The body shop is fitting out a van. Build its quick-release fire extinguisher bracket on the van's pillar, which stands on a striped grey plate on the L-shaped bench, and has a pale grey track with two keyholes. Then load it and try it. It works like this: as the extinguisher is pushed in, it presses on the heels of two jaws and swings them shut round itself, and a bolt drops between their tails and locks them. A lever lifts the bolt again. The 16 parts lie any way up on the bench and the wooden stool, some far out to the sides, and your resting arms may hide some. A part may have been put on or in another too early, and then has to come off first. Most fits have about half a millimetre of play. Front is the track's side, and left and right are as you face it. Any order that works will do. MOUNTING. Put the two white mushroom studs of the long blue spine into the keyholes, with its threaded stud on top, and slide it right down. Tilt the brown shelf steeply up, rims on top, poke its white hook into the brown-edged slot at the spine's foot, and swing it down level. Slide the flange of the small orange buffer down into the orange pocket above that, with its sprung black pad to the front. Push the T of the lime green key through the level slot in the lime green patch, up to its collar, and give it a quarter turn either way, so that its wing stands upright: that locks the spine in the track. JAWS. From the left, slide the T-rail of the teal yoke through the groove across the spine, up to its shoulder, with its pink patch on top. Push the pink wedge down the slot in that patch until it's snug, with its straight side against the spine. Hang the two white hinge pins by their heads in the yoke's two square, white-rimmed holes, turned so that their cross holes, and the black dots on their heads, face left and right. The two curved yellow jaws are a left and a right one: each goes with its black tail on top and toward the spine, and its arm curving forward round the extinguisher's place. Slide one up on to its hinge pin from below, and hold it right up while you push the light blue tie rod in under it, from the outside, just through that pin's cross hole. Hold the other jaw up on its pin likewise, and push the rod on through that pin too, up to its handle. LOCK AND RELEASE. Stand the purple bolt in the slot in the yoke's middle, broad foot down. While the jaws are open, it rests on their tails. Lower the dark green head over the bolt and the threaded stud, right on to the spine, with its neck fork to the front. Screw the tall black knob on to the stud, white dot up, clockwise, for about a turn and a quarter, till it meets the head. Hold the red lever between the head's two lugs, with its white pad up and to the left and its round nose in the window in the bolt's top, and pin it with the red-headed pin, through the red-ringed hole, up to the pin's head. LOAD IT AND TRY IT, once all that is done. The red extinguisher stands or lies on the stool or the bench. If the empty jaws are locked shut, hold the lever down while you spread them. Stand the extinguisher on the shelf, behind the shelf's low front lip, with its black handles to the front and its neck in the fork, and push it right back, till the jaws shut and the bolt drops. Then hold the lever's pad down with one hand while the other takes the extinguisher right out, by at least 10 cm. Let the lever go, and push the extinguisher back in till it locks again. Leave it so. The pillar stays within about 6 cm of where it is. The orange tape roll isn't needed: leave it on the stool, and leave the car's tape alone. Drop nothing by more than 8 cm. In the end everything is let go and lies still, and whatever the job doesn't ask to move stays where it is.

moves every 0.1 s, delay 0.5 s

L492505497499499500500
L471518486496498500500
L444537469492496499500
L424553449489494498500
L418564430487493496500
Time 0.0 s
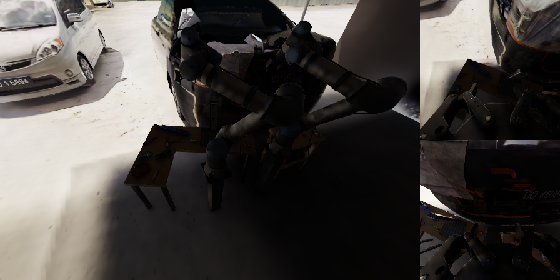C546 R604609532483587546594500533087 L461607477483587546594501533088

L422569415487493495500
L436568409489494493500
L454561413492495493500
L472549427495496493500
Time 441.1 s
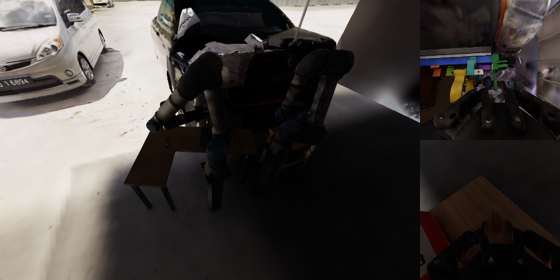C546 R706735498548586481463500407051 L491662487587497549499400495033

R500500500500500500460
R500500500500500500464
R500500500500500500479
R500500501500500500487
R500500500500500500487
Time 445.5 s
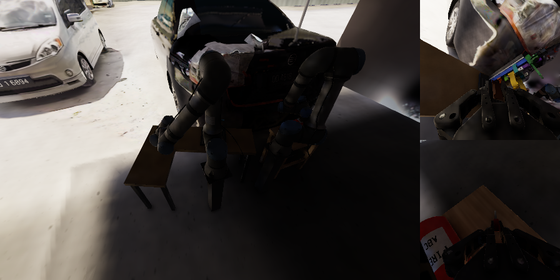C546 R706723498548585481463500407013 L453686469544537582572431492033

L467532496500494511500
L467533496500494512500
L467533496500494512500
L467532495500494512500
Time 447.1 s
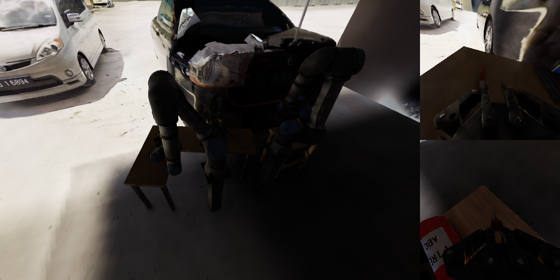C546 R706723498548585481463500407013 L413723462496550587597481515033

L495503498500498506500
L497502499500498504500
hold
hold
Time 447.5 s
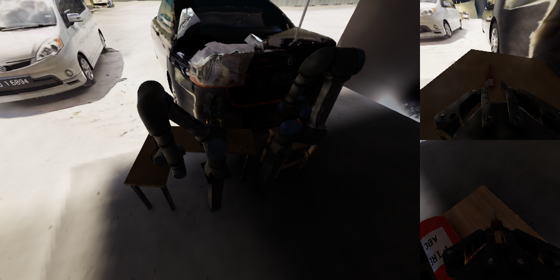C546 R706723498548585481463500407013 L409726461485548587598495519033

hold
hold
hold
hold
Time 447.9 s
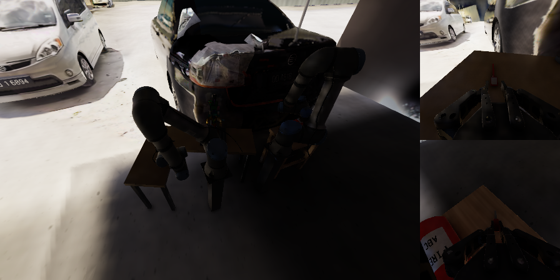C546 R706723498548585481463500407013 L407727460480547586598502522033

L500500500500500501516
L500500499500500501516
L500500499500500500516
hold
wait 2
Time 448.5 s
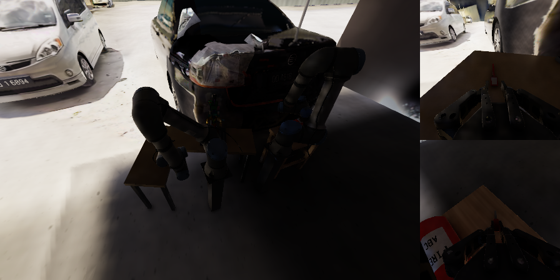C546 R706723498548585481463500407013 L407727460480547586598502522033

hold
hold
hold
hold
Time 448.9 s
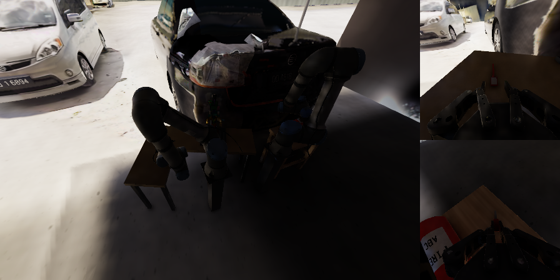C546 R706723498548585481463500407013 L407727460480547586598502522049

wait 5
L499503505
L498505509
L498507513
L499506511
L499506510
L500505509
L500504508
L500504507
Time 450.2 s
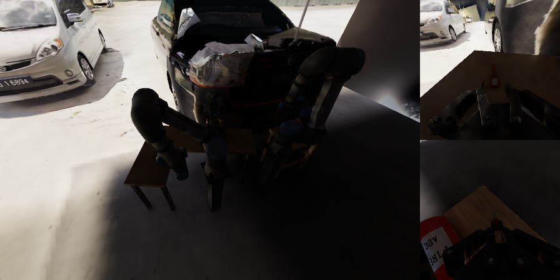C546 R706723498548585481463500407013 L407728462480547586598502522049

L499504506
L500504506
L500503506
L500503506
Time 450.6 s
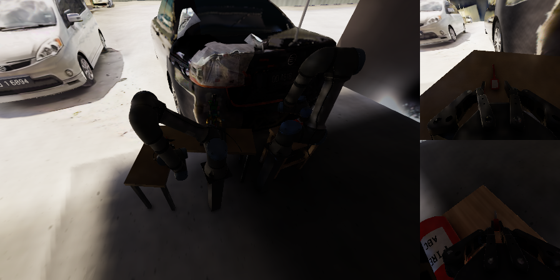C546 R706723498548585481463500407013 L406730466480547586598502522049

L500503505
L500503504
L500502504
L500502504
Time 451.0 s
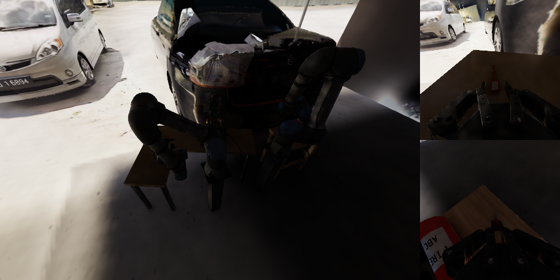C546 R706723498548585481463500407013 L406731467480547586598502522049

L500502504
L500503503
L501502503
L501502503
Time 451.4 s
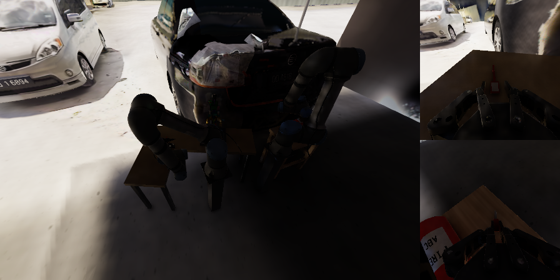C546 R706723498548585481463500407013 L405732469480547586598502522049

L501502503
L500503503
L500502503
L500502503
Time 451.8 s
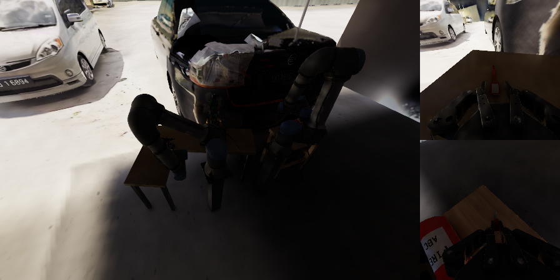C546 R706723498548585481463500407013 L405732470480547586598502522049

L501502503500500501500
L501502503
L501502502
hold
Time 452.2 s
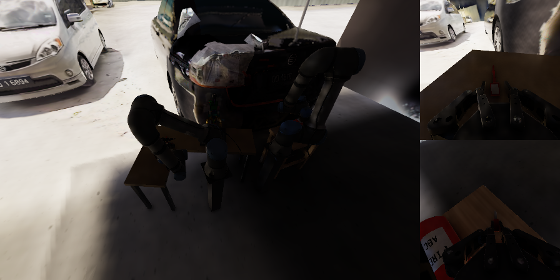C546 R706723498548585481463500407013 L405733471480547586598502522049

hold
hold
hold
L500500501500500500460
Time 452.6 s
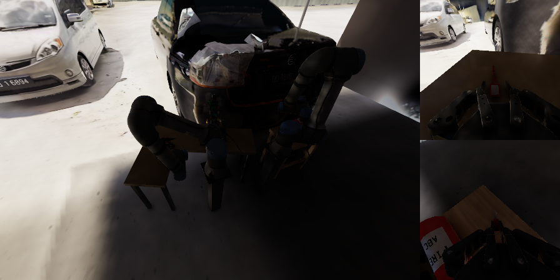C546 R706723498548585481463500407013 L405733472479547586598503522049

L500500501500500500460
L500500501500500500460
L500500500500500500468
L500500500500500500477
L500500500500500500477
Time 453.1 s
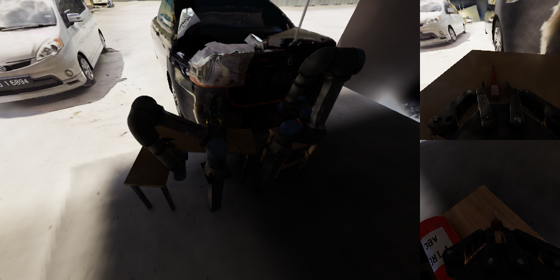C546 R706723498548585481463500407013 L405734472479547586598503522049

L500500500500500499477
hold
hold
hold
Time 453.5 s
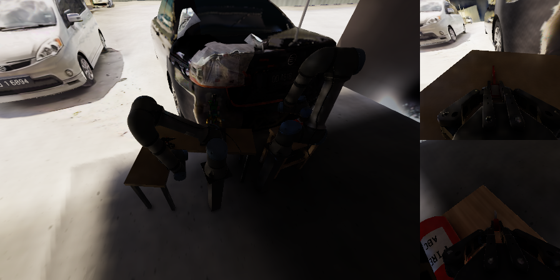C546 R706723498548585481463500407013 L405734472479547586598503522023

hold
L500488500
L500477500500499499490
L500466500
L500467500
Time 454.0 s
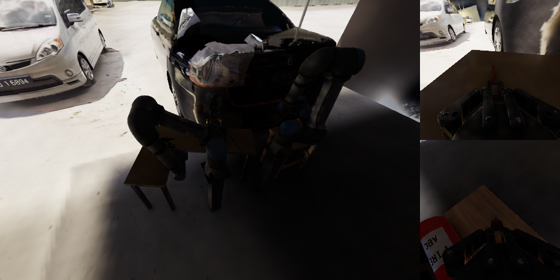C546 R706723498548585481463500407013 L405734472480547586598502522023

L500478500
L500491501
hold
hold
hold
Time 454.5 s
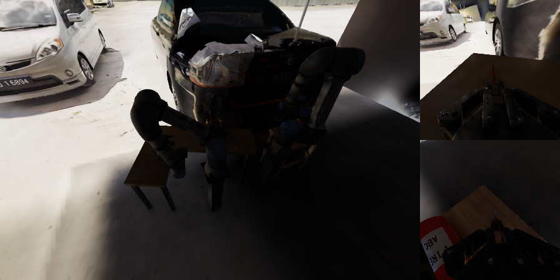C546 R706723498548585481463500407013 L405724472479547586597501523023

hold
R498498503499498500490
R491492514499492501490
R481482528498484502490
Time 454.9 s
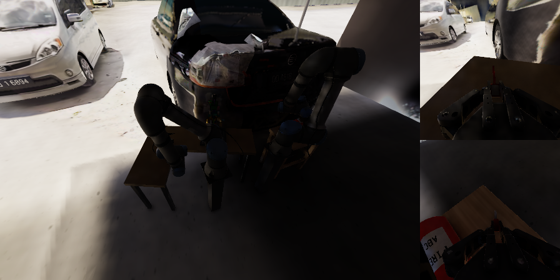C546 R706723498548585481463500407013 L405722472479547586597501523023

R468472543497475504490
R456463551496468504490
R443455556495461504490
R431448554495456504490
R421443549494451504490
R414440539494448503490
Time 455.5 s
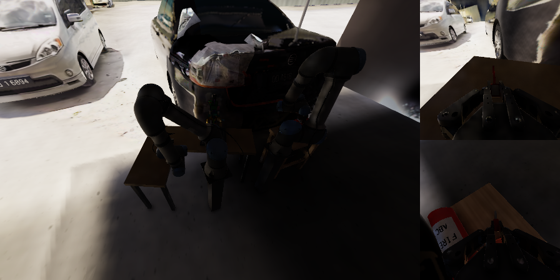C546 R702719504549586486476498403013 L405722472479547586597502523023

R410439528495447502490
R410440515495446500490
R414442503496447499490
R421446492496447498490
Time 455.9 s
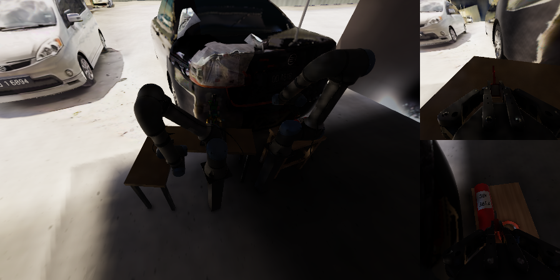C546 R680702524547588505525491404013 L405722472479547586597502523023

R430451484497451499490
R441458479498455498490
R453465477500461498490
R465473478500468498490
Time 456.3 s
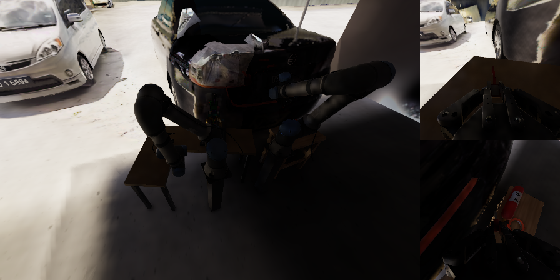C546 R648680533535590527580487441013 L405722472479547586597502523023

R476481482500476499490
R486488489500485499490
R494495495500493499490
R499499499
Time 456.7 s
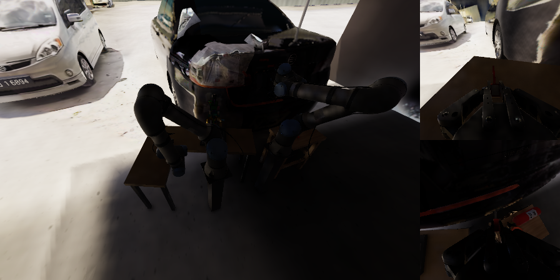C546 R623663527516590540599483498013 L405722472479547586597502523023

hold
hold
hold
hold
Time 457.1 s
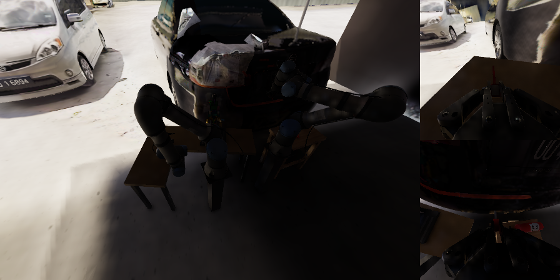C546 R615657521506590543595482526013 L405722472479547586597502523023

R495499502501500501490
R482496506503500503490
R463493512505500507490
R442489516507499511490
R423484516508498515490
R406480511509498519490
R393478503508498523490
R384476490507497527490
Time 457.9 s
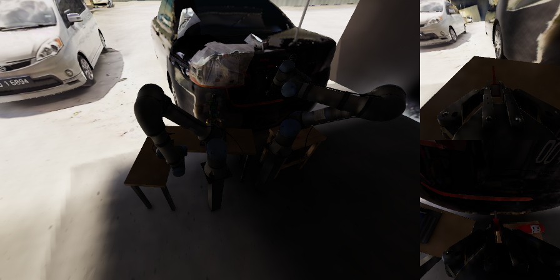C546 R611655522503589545595483526013 L405722472479547586597502523023

R378474476504496529490
R378473460500495530490
R382473446496495531490
R390472433493494531490
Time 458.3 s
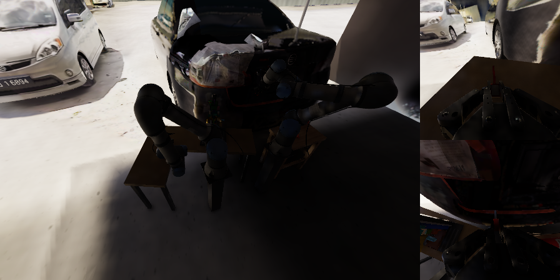C546 R583650527485583553596500527013 L405722472479547586597502523023

R402474423490494530490
R416476419488493527490
R431478419486494524490
R446481425486494521490
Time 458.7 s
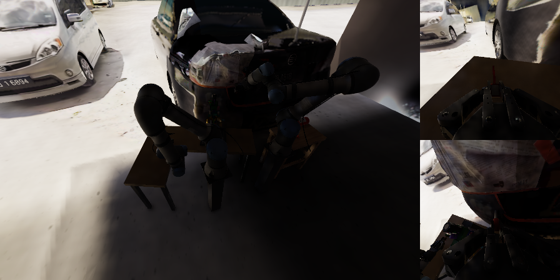C546 R539640517454570555589533532013 L405722472479547586597502523023

R460485435487495517490
R473490450490495512490
R485494469494497507490
R494497486498499503490
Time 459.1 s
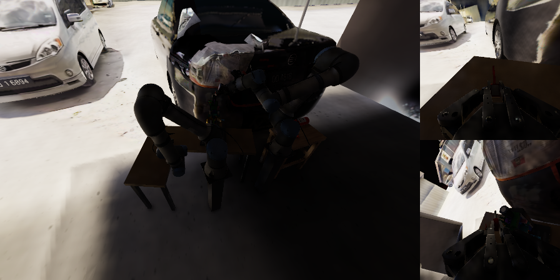C546 R504631490427554542567567532013 L405722472479547586597502523023

R498498496
hold
hold
hold
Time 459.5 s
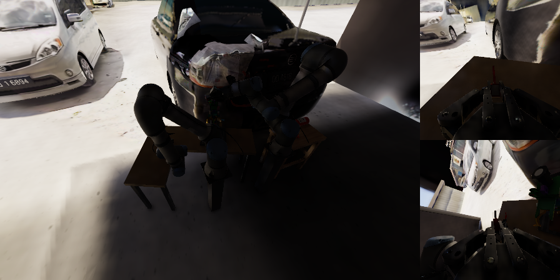C546 R490626468415543529551583524013 L405722472479547586597502523023

hold
R500509506499503500490
R500530520496510502490
R505556539494518503490
